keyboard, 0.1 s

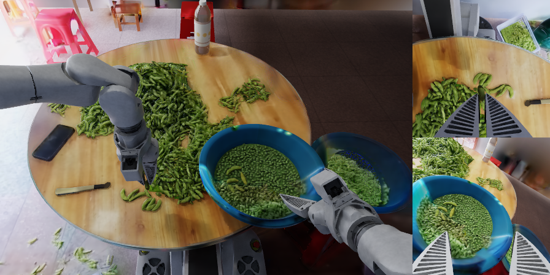R 268 594 335, -5 65 75, 85 -37 37, 119. L -158 683 396, 1 100 -1, -100 1 -8, 10. Camera 825, 2 77 63, 100 -3 0

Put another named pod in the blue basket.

L> d12 r9 s4 x1
